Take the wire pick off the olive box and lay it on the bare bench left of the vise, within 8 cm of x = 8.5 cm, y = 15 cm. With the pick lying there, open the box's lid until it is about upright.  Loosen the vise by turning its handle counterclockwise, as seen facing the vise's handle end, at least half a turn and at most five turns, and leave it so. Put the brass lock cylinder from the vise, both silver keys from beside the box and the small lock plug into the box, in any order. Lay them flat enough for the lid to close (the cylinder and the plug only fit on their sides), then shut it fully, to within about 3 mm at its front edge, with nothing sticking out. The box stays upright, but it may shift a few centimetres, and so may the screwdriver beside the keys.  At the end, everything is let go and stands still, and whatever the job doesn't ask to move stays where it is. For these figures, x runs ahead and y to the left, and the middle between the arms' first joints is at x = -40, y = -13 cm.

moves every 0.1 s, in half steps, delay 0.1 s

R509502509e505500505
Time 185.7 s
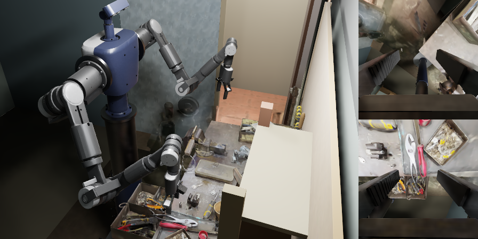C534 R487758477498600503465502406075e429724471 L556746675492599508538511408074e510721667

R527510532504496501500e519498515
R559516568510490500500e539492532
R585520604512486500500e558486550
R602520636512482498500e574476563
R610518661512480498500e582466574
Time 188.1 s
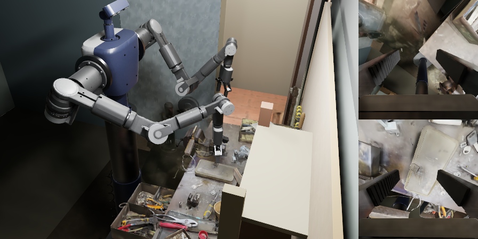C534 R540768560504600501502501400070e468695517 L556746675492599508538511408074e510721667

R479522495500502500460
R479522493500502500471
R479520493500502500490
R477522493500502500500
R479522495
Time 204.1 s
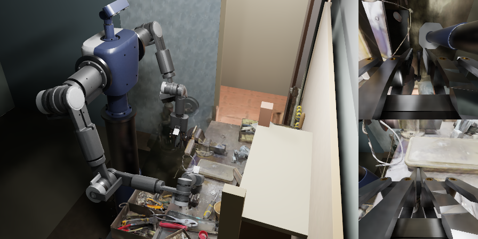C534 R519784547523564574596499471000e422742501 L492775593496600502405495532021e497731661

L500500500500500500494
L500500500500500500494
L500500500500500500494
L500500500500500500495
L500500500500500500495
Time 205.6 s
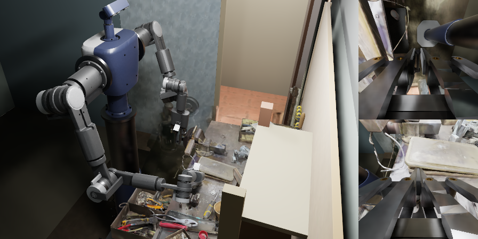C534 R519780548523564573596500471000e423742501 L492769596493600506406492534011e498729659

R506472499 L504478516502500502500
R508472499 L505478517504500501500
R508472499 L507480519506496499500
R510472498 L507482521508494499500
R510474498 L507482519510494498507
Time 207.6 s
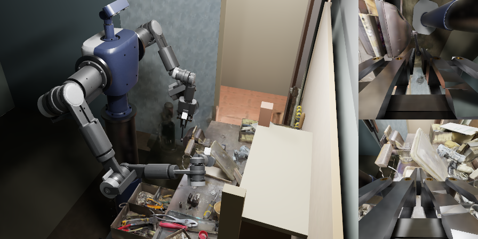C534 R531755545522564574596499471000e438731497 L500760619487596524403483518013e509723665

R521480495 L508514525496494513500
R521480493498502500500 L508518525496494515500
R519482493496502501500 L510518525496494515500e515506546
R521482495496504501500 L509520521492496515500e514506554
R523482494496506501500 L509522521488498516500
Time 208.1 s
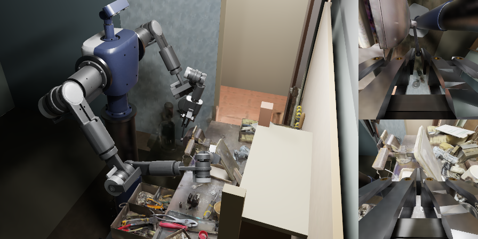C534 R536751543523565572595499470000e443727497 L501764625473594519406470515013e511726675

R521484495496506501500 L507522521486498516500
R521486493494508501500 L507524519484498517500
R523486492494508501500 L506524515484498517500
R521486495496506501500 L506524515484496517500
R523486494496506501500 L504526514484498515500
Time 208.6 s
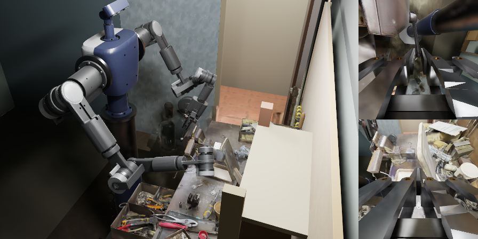C534 R541747542527569568593500463000e447724497 L502770629459591506411458520013e510730689

R525488492496506501500 L504528512482500513500
R523488492496506501500 L502528510481500511500
R523490492496508503500 L503528508483500511500
R523492494496508503500 L501530506481500509500
R523492494496506501500 L501528504481500509500
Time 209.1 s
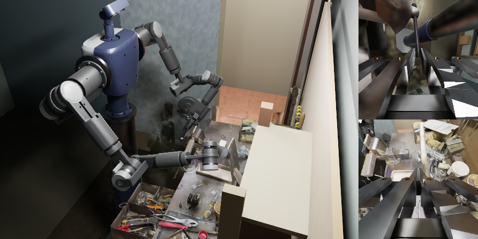C534 R547745540530571563590500457000e451720497 L502777631449585492417453529012e507734701

R525492494496506501500 L498528502483500507500
R525492492496508503500 L498530500484502504500
R523494492496506503500 L498528500486502504500e486506530
R525496492496506501500 L497528496486500502500e488506526
R527496494494508501500 L497528494486500500500
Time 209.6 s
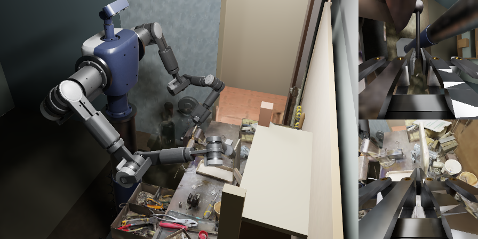C534 R553744538532574559588500452000e454716498 L502784630444580479420454538011e502737708

R523496494494506503500 L497526494488502502500
R504492497 L498516498494500503515
R486490500 L498504500500498502515
R480492499 L500500500500500500512
R484494498
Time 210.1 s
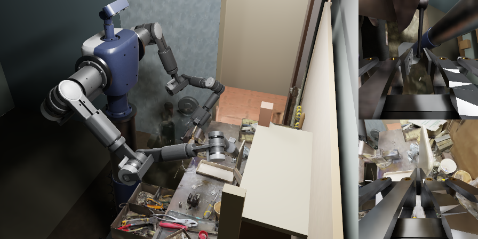C534 R555742537534576555586500449000e456714498 L502787628444578473420457541023e500738711

R484490498500502500536 L507490503
R482484499500502500536 L513482506
R480480499500500498528 L517478507
R480480499500498498509 L517476507
R480480499 L519476507
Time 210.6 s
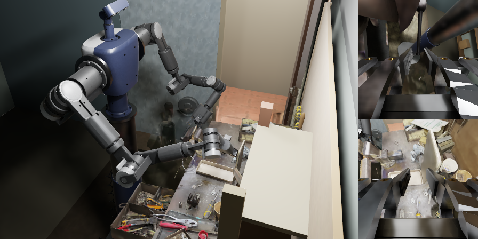C534 R550739537534576555586499449035e454716497 L504785630443578474420456541024e501737712

R481480497 L517478507
R491488497 L511488504
L504498501
hold
hold
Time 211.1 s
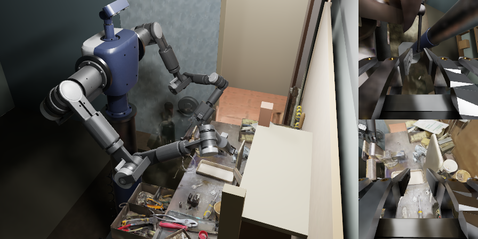C534 R547736537534576555586499449035e453717497 L506782631444578474420456541024e503736712

R497504519500500502500e501502506
R486516567497496507500e504504524
R467532628491488509500e505506548
R447538680487482510500e506508568
R427540707485480510500e506508578
R409536714485478506500e504504580
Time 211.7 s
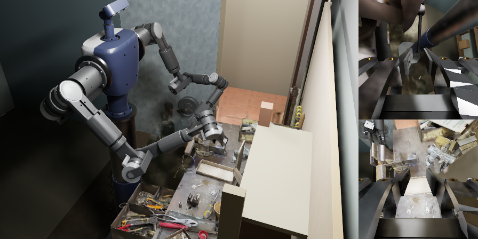C534 R539742565524582552589503455035e454718506 L506782631444578474420456541024e503736712

R401528701486478502500e502502577
R403520673488480500500e500500569
R417514630490484498500e500498555
R447506579493488497500e499498535
R479500532498494498500e500500514
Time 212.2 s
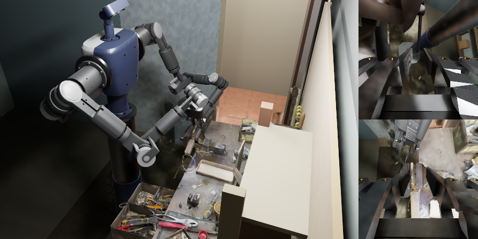C534 R517749606515588545595501468035e455718523 L506782631444578474420456541024e503736712

R495500509
hold
hold
hold
R495510495492498503491
R492522489484494504491
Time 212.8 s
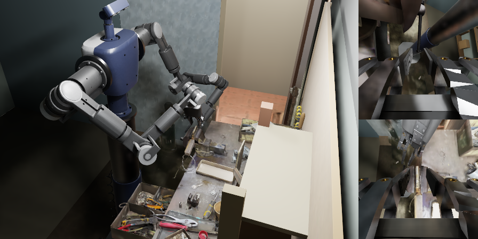C534 R515749609514588544595500470034e455718524 L506782631444578474420456541024e503736712

R493524491483494505494
R495514497490496503500e519476489
R499514506e513484480
R506522501
R502516502
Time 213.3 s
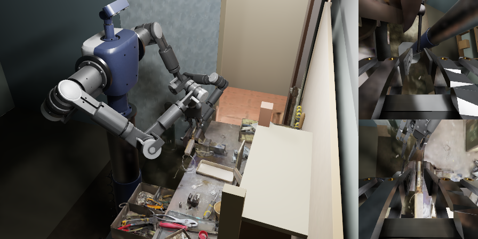C534 R514754608510592537596500473025e458714524 L506782631444578474420456541024e503736712

R501510504
R501512504e504494487
R498508502500500500475e506492487
R501504496498500498475
R502500500500500498485
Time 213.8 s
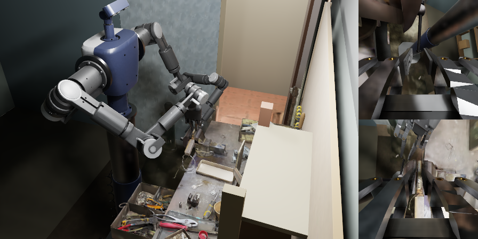C534 R514757609510592537596500473013e458713522 L506782631444578474420456541024e503736712

R500500500500500500491
R500500500500500500491
R500500500500500500491
R500488500
R500476500
R502470500
R502470502e519474489
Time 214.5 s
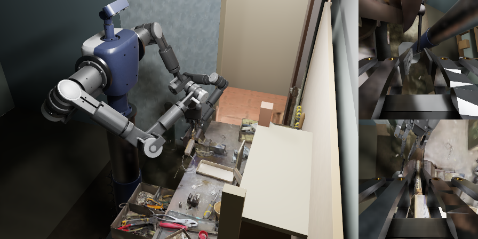C534 R514755609510593536596500473010e459712522 L506782631444578474420456541024e503736712

R502470502e520470487
R504470497
R502472498
R500484500
R500494502
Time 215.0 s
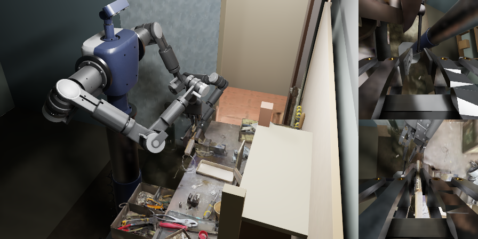C534 R514748609510593537596500473010e462707521 L506782631444578474420456541024e503736712

Re505492495
Re505492493
hold
hold
hold
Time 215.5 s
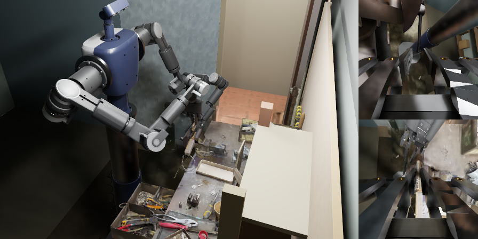C534 R514747609510592537596500473010e462707520 L506782631444578474420456541024e503736712

R512502498501500496491e495508497
R545512491508502485491e479534495
R583526473512504472491e456566491
R612540436510508462491e433590488
R623558390502514457491e413604489
R615576341489518457491e398604491
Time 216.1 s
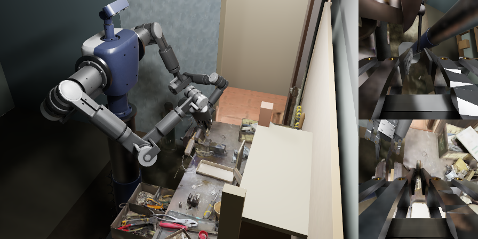C534 R536752599535585540592477470010e453719518 L506782631444578474420456541024e503736712

R587588305478520461491e392596492
R552588296471520470491e394582492
R519578323471516480491e412560495
R503550386480510491491e443536497
R495524456493504497491e475514498
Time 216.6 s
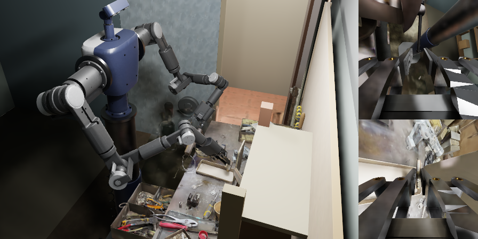C534 R553771553563576515576444467010e431739517 L506782631444578474420456541024e503736712

R499504494
hold
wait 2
R500512502
R500524500
R498530498
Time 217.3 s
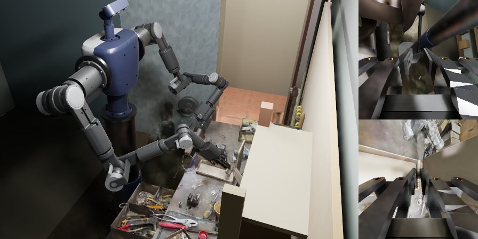C534 R554773550565575514574442467010e427741517 L506782631444578474420456541024e503736712

R498532500500502502491
R498530500
R498526500e494502489
R498522500e494502487
R500514498498500500517
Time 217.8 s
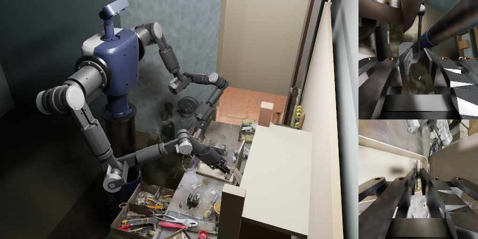C534 R553780550564576513575443466010e425742516 L506782631444578474420456541024e503736712

R500506500500500500517
R500502502500500500516
R500500500500500500505
hold
hold
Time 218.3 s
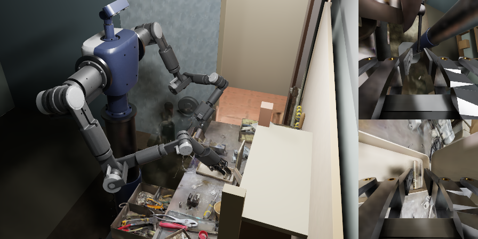C534 R553781550564576513574442466025e425742516 L506782631444578474420456541024e503736712

hold
R490496503
R483490507
R483488509
R485492508
R491484505500500500521
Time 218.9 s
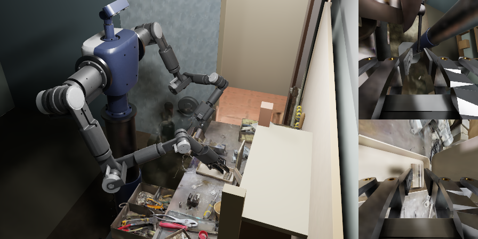C534 R551779551564575513574442466025e424743516 L506782631444578474420456541024e503736712

R494476503500500500521
R498470500500500500515
R498470500e512492484
R498468502e513492482
R498470500
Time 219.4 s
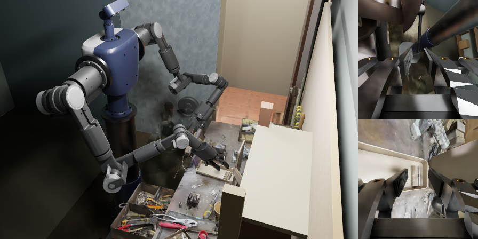C534 R549774552564576513575443466044e425742515 L506782631444578474420456541024e503736712

R500482500
R502494500
hold
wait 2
R499502492500504502500e501500504
R494508475502514510500e508498513
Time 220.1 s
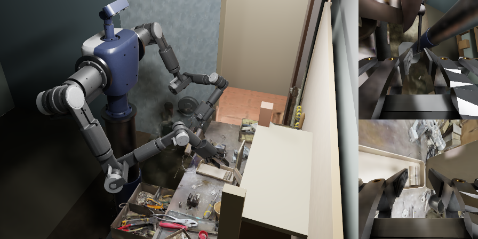C534 R549771552564576513575443466044e427741515 L506782631444578474420456541024e503736712

R483514454505526519500e518492528
R470516438507538529500e526488540
R453518432509548535500e534482549
R434514441512554541500e536478553
R416512454515556544500e537474555
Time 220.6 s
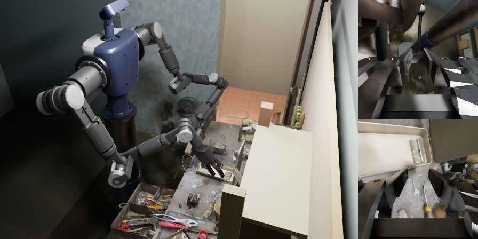C534 R539776537544590499571464439044e432739523 L506782631444578474420456541024e503736712

R407504472515554544500e535474555
R403498489515550542500e530474552
R412492505514544536500e525476545
R429490513510534529500e517482534
R457492513507520517500e511488521
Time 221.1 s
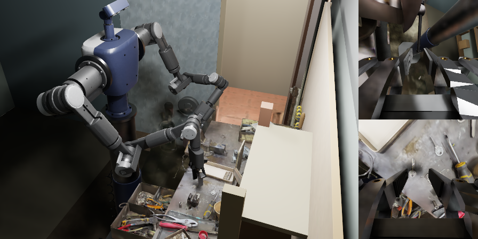C534 R515777531506600498543496410044e439733534 L506782631444578474420456541024e503736712

R487496506503506506500e505494507
hold
hold
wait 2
R500512500500502500495
R502524500500502500495
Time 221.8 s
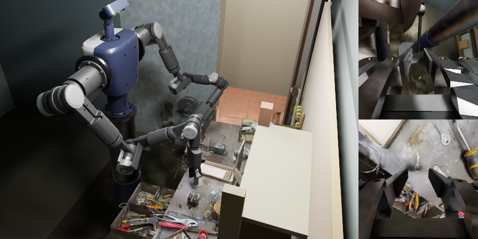C534 R511777532501600500538499407044e440731536 L506782631444578474420456541024e503736712

R502528500500502500494e493512467
R500530502e491514457
R499530492498502500500
R499524496
R500524498e496506472
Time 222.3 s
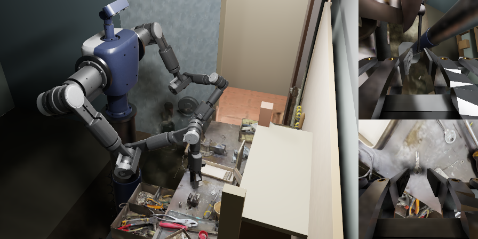C534 R512783532502600500536500407038e439734531 L506782631444578474420456541024e503736712

R498528500e495508464
R499524492
R499516496
R498510498500500502495
R498504498500500502495e502500486
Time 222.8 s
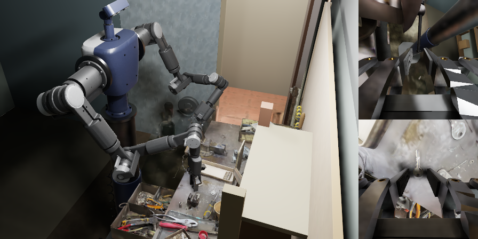C534 R512788532501600501535500406038e437735527 L506782631444578474420456541024e503736712

R500504500500498500494e500500486
R500504498498498500494
R495506497498496500494
R496500499500498500494
R491502495498496500494
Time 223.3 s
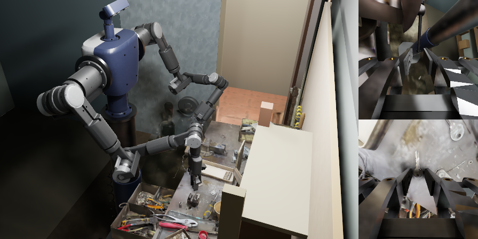C534 R512787532501600501535500406027e438735526 L506782631444578474420456541024e503736712

R493498497500500500494
R498500500500500500494
R500502500500500500494
R500500500500500500495
R500500500500500500495
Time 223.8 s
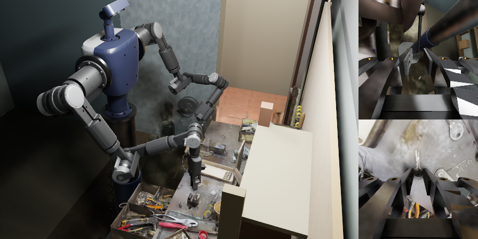C534 R512787532502600500535500406021e437735526 L506782631444578474420456541024e503736712

R500488500500500500507
R500476500
R502472500
R502470500e516490473
R502470500e516488469
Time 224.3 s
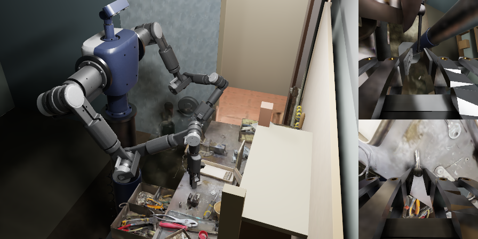C534 R511784532501600501535501406021e439734525 L506782631444578474420456541024e503736712

R503470491
R503470495
R502470500
R502482500e510492484
R504494499e506494485
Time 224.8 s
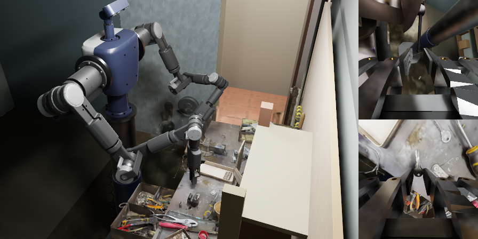C534 R511777532501600501535500407021e441732521 L506782631444578474420456541024e503736712

R501500496
hold
hold
R510498511500492500500e508492499
R530494540502470498500e525478494
R553490571501444496500e543460487
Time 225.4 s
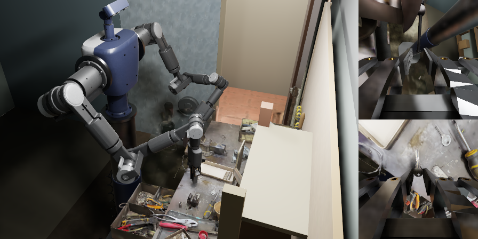C534 R511776533501600501537500407021e442731520 L506782631444578474420456541024e503736712

R560490588501428496500e558442483
R556494587500424498500e564430480
R547500568496428501500e562424480
R537502541494438501500e554426482
R527504518492456501500e542438483
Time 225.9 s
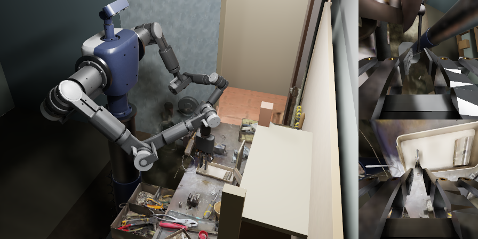C534 R525776555501600504587501451021e456716515 L506782631444578474420456541024e503736712

R517504504494476501500e525460490
R508500499498490500500e512482496
hold
hold
hold
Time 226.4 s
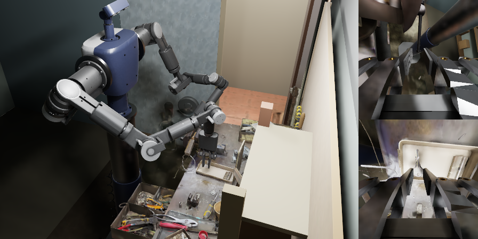C534 R528776557500600501594500466021e461709513 L506782631444578474420456541024e503736712

hold
R500512500
R500524500
R498528500
R498530500
R498530500
R498526500
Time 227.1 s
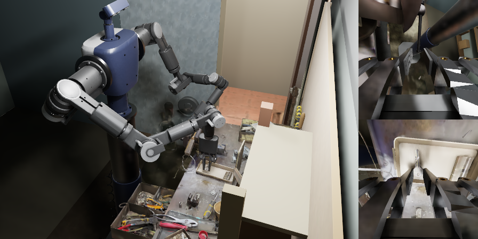C534 R528782557501600501594500466021e460710514 L506782631444578474420456541024e503736712

R498522500
R498522502
R498514502500500500514
R498504500500500500509e503494493
R498500500500500500506e505492491
